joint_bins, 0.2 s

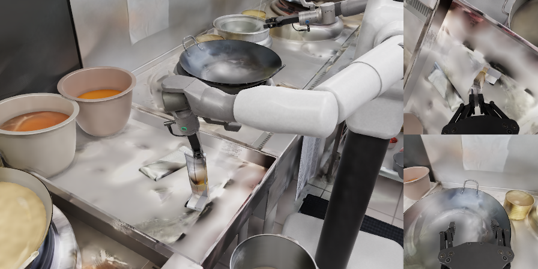R joints 101 102 -127 -98 82 -10 11, 489 -480 346, 95 18 -24, 18 -98 -2, 70. L joints -75 63 86 -71 -2 -56 -68, 437 335 207, -3 -41 -91, -49 80 -34, 8. Camera 69 1132 875, 34 -75 -56, -91 -42 0

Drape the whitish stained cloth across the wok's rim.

128 128 128 128 128 128 128 249 118 118 151 134 135 126 144 0
